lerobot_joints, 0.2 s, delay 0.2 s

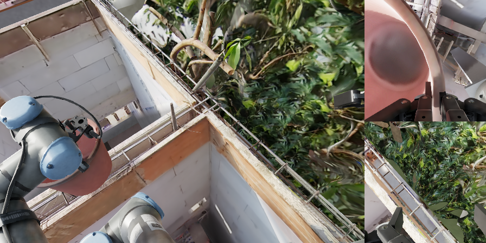R joints -72 -53 -113 -77 81 15, 368 -368 410, 46 -2 -89, -1 -100 2, 88. L joints -39 -50 -128 -88 92 82, 240 411 247, 1 7 -100, -52 -85 -7, 9. Camera 5 -4 857, 56 13 -82, 8 -99 -10
{"right_j1.pos": -71.9, "right_j2.pos": -53.4, "right_j3.pos": -113.1, "right_j4.pos": -77.3, "right_j5.pos": 81.1, "right_j6.pos": 15.1, "right_grip.pos": 100, "left_j1.pos": -38.6, "left_j2.pos": -49.7, "left_j3.pos": -128.5, "left_j4.pos": -88.1, "left_j5.pos": 92.0, "left_j6.pos": 82.1, "left_grip.pos": 10}

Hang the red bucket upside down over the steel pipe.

{"right_j1.pos": -71.9, "right_j2.pos": -53.4, "right_j3.pos": -113.1, "right_j4.pos": -77.3, "right_j5.pos": 81.1, "right_j6.pos": 15.1, "right_grip.pos": 100, "left_j1.pos": -50.4, "left_j2.pos": -64.8, "left_j3.pos": -110.0, "left_j4.pos": -109.8, "left_j5.pos": 85.6, "left_j6.pos": 68.9, "left_grip.pos": 0}
